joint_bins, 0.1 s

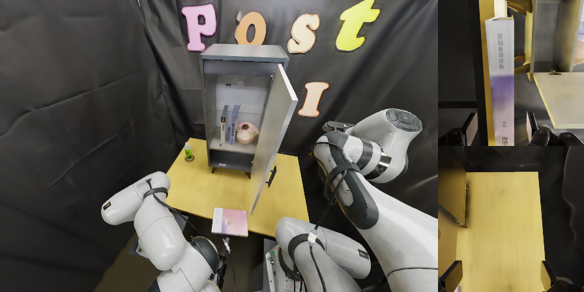R joints -7 -63 -6 -159 0 123 -10, 348 -390 572, 47 0 -88, -1 -100 -1, 89. L joints -122 81 0 -100 65 90 89, 57 -42 15, 99 -11 0, 0 0 100, 60. Camera -192 -57 1061, 70 19 -69, 25 -97 0

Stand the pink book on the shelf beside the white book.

128 128 128 128 128 128 128 255 129 128 129 127 128 129 128 169
